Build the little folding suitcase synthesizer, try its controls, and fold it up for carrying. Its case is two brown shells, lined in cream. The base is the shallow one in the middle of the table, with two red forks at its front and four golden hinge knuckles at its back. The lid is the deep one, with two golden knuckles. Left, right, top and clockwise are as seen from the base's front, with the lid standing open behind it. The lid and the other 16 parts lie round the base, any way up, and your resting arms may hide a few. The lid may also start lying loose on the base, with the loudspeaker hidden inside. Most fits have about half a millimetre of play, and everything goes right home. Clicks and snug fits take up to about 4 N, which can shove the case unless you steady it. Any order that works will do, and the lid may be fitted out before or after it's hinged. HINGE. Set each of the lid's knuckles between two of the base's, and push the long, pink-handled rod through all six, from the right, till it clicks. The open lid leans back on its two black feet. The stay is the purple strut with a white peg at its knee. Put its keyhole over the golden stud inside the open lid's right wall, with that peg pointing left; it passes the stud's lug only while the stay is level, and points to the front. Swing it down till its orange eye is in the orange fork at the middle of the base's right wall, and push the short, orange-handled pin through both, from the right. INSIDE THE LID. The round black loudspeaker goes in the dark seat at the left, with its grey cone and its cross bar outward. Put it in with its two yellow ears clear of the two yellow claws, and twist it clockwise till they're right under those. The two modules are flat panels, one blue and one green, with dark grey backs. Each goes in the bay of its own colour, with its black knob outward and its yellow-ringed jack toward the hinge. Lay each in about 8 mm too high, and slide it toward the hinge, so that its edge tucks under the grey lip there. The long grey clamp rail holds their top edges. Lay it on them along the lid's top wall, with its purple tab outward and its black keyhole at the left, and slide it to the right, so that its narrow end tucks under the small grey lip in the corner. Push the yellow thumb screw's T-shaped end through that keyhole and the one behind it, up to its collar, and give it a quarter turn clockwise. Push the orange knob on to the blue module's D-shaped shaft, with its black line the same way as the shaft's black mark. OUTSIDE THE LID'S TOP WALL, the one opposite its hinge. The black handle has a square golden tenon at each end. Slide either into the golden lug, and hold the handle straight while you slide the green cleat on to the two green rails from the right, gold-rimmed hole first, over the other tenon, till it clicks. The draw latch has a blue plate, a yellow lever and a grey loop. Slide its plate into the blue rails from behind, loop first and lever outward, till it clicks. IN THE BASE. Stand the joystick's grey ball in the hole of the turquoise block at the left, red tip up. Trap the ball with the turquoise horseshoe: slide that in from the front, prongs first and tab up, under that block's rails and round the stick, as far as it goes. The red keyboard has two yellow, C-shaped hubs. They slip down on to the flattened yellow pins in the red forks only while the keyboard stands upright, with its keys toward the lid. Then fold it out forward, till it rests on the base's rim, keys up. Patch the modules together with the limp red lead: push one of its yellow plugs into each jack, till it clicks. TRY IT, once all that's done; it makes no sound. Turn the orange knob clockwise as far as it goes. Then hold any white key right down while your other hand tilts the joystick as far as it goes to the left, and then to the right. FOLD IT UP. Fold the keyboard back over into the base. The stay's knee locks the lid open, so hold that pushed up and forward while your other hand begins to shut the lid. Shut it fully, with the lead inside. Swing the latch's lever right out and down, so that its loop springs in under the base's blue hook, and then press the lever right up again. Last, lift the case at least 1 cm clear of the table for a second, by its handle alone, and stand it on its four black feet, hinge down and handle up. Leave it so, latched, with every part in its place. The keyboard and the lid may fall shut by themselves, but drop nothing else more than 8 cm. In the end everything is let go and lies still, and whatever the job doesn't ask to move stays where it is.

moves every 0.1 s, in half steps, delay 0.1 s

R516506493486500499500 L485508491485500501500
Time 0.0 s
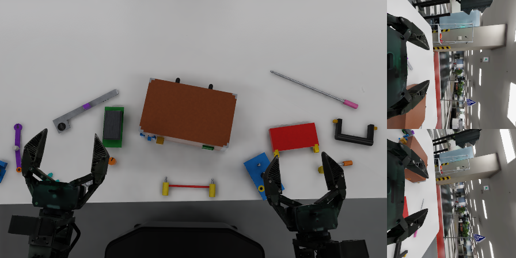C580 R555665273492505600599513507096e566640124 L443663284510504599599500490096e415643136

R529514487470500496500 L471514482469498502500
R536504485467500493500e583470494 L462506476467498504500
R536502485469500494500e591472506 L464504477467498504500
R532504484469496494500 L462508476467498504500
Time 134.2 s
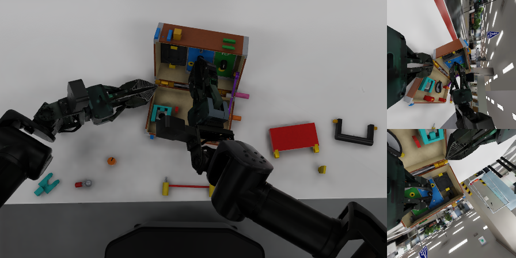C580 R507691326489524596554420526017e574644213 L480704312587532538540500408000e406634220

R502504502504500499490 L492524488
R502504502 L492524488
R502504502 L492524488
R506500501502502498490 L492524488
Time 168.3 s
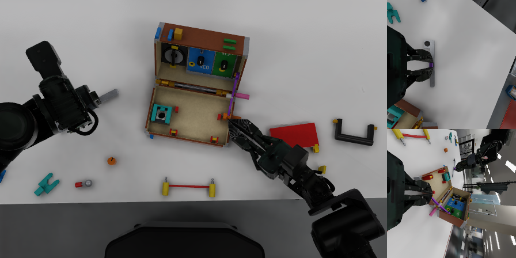C580 R525703291433531567571499571000e594648172 L435708299487597522588501548016e395624220

R504524491 L520420514512506502490
R504524491 L539418520522510502490
R504524491 L560444516528514503490
R504524491 L564468515532516504490
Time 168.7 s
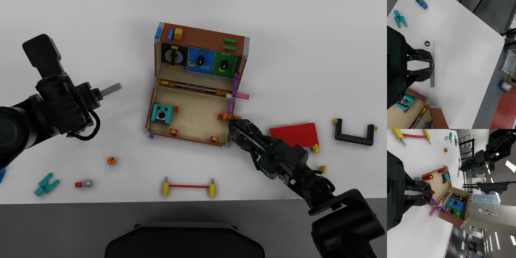C580 R525703291433531567571499571000e594648172 L440695302487594532590498544016e393623219

R504524491 L574484506530518504490e505510497
R504524491 L576484505530518504490e510512500
R504524491 L576482509532518504490
R504524491 L576484509530518504490
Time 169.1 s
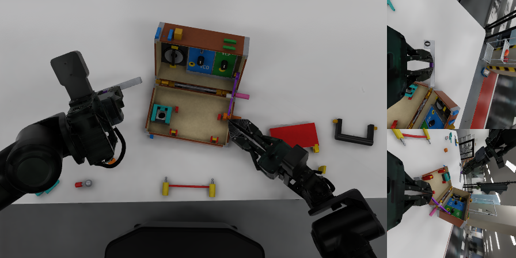C580 R525703291433531567571499571000e594648172 L453690305488583555594492532016e394625218

R504524491 L576488505528518503490
R504524491 L576484507530518504490
R504524491 L574484506532518504490
R504524491 L574486506530518504490
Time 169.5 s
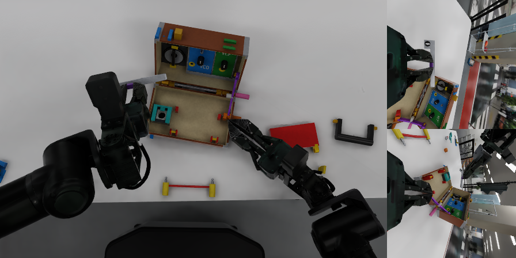C580 R525703291433531567571499571000e594648172 L468686308494567574598490517016e399630218

R504524491 L574488506530516504490
R504524491 L571486510530516504490
R504524491 L570490508529516506490
R504524491 L567488511529516506490e540532494
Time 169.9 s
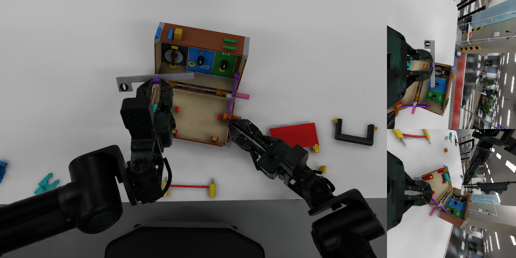C580 R525703291433531567571499571000e594648172 L484682311503545589600491501016e406636218

R504524491 L569488510529516506490e540532492
R504524491 L565490511529514506490
R504524491 L569488514530516504490
R504524491 L562490514527514505490
